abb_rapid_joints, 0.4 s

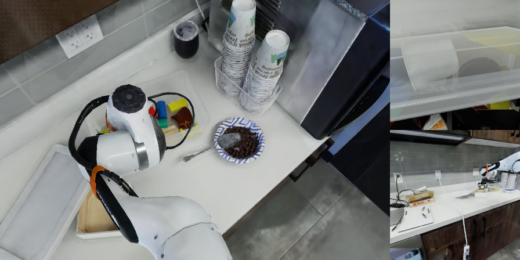R joints -14 68 0 -43 10 126 4, 845 -182 26, 28 8 -96, 37 91 19, 68. Camera 401 -75 896, 34 -31 -89, -66 -75 1
MoveAbsJ [-14.1,68.3,-0.4,-42.5,10.4,125.8,3.8], vmax, fine, tool0;
g_MoveTo 68.1;

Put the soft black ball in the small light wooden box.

MoveAbsJ [-13.8,68.0,-0.6,-43.7,10.3,126.9,4.5], vmax, fine, tool0;
g_MoveTo 62.2;
